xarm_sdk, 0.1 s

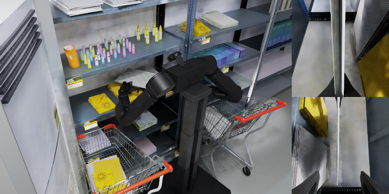R 315 -232 133, 88 48 1, -1 0 100, 59. L 545 15 126, 49 -87 0, 0 0 -100, 6. Camera -904 1084 1214, 63 -53 -56, -65 -76 0
right.set_servo_cartesian([315.1, -232.4, 132.7, 89.3, 0.3, 118.7])
right.set_gripper_position(503)
left.set_servo_cartesian([545.3, 14.7, 125.8, -90.1, -0.3, -150.9])
left.set_gripper_position(55)

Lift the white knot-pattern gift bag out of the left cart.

right.set_servo_cartesian([315.1, -232.4, 132.8, 89.3, 0.3, 118.7])
right.set_gripper_position(510)
left.set_servo_cartesian([547.1, 14.8, 128.9, -89.7, 0.2, -150.9])
left.set_gripper_position(0)
